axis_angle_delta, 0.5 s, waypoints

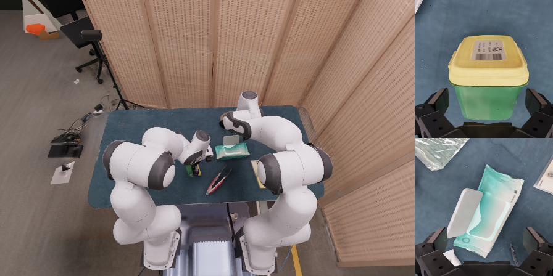R 541 -148 190, 0 0 -100, -83 -56 0, 85. L 365 124 71, -8 20 -98, -94 -34 0, 85. Camera -147 33 1242, 53 0 -85, 4 -100 2

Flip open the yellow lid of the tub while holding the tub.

right position: 0.0 0.0 0.0; rotation: -0.58 0.75 -0.32 0.1; gripper: 8.5
left position: -0.1 0.1 -1.7; rotation: -0.89 -0.44 0.12 1.7; gripper: 8.5
